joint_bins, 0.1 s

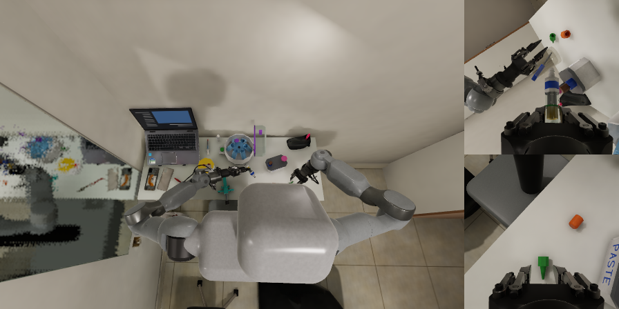R joints -5 18 -59 97 -6 15 -64, 322 -315 55, -17 20 -97, 76 65 0, 38. L joints 45 -40 29 -97 97 -11 -28, 375 -25 164, 27 -94 -20, 49 32 -81, 24. Camera 29 41 1296, 36 2 -93, 2 -100 -2

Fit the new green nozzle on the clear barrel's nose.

127 130 127 126 126 127 131 108 134 132 126 121 128 139 135 0
